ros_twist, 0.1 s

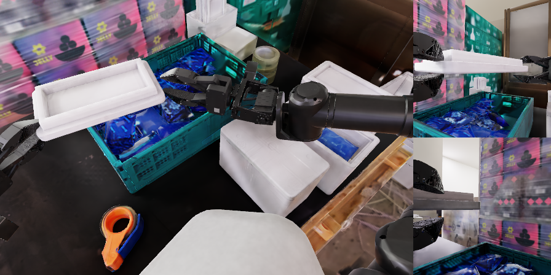R 570 -233 361, 82 57 0, 0 -1 -100, 39. L 620 58 361, 42 -91 0, 0 0 -100, 19. Camera 105 -3 804, 48 -37 -79, -61 -79 0

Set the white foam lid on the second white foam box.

right_twist: {linear: {x: 0.043, y: 0.030, z: 0.005}, angular: {x: 0.03, y: -0.04, z: -0.02}}
right_gripper: {position: 0.033}
left_twist: {linear: {x: 0.000, y: 0.000, z: 0.000}, angular: {x: 0.00, y: 0.00, z: 0.00}}
left_gripper: {position: 0.011}
